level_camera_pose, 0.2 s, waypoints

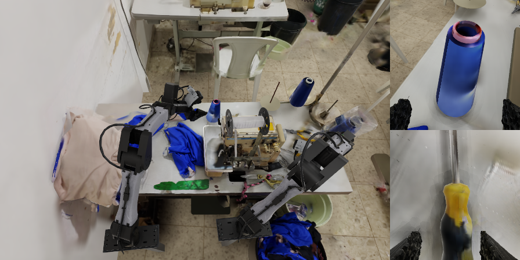R 491 927 408, -9 96 27, 48 -19 86, 51. L 19 827 628, 84 45 30, 35 -4 -94, 75. Camera 946, -1 85 52, 100 2 0
R623732352491596527548481586051 L505707407584545530535496406075

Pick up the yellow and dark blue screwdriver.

R622733353490596526547481586050 L500698403587540529532498405076
